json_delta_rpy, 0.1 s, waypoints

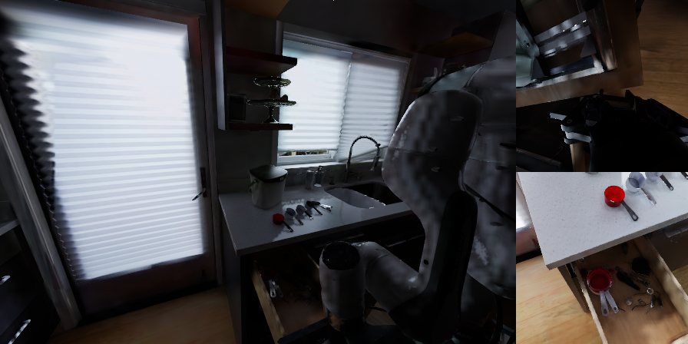R 135 237 -65, -9 -18 -98, 27 94 -19, 55. Camera 36 606 525, 77 -58 -27, -60 -80 1

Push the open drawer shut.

{"arm": {"position": {"x": 0.8, "y": 4.4, "z": -20.0}, "rotation": {"roll": 1.2, "pitch": 0.1, "yaw": -0.7}}}
